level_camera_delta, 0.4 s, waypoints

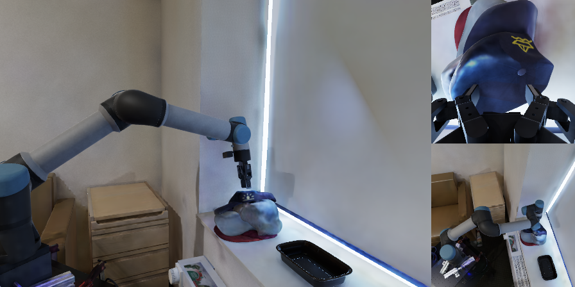R 139 342 1195, 14 97 -21, -18 24 96, 65. Camera 548, 0 13 99, 100 -2 0

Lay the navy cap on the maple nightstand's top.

R505530493500500500499
